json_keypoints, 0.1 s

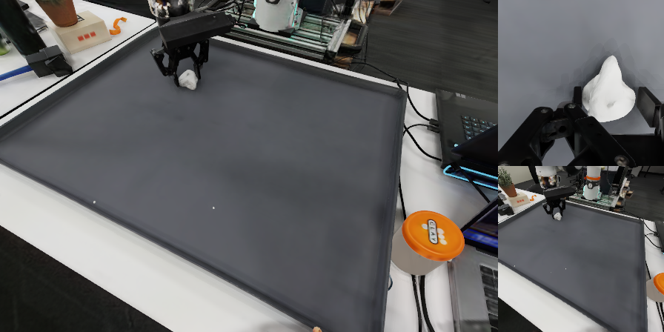R 460 -70 18, -2 0 -100, 85 -52 -2, 58. Camera 912 310 403, -55 -23 -80, -42 91 3
{"arm": {"points": [462.9, -70.6, 138.2, 427.1, -50.0, 19.0, 493.8, -90.5, 17.5]}}

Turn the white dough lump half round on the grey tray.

{"arm": {"points": [464.0, -68.8, 139.2, 425.5, -44.6, 19.4, 501.7, -92.5, 19.0]}}
